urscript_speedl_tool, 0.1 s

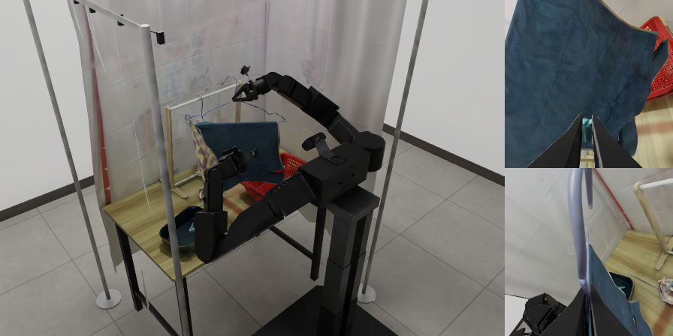R -71 790 1656, -90 35 -26, 2 62 78, 4. L -43 960 1494, 29 28 91, 42 82 -39, 10. Base. Camera 1343, 0 56 83, 100 0 0

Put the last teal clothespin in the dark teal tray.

speedl(in_tool([0.004, 0.002, 0.000, -0.01, 0.03, 0.00]), a=5) # right
rq_move(255) # right
speedl(in_tool([-0.037, -0.016, -0.014, 0.11, -0.13, -0.02]), a=5) # left
rq_move(255) # left
set_base([0.000, 0.000, 0.00])
